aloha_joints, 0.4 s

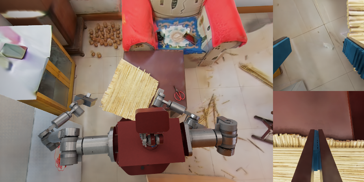R joints 124 -101 27 57 18 -77 -5, 354 -122 61, 17 3 -99, -89 44 -14, 0. L joints -88 -44 137 -92 -21 30 -22, 411 426 63, 44 -20 -88, -43 -90 0, 74. Camera -20 50 1416, 33 -1 -95, -6 -100 -1
[-1.535, -0.762, 2.387, -1.597, -0.368, 0.526, -0.383, 1.00, 2.156, -1.761, 0.475, 1.003, 0.306, -1.346, -0.095, 0.00]

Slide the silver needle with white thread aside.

[-1.596, -0.807, 2.438, -1.477, -0.427, 0.485, -0.321, 1.00, 2.177, -1.761, 0.417, 0.954, 0.352, -1.297, -0.068, 0.00]
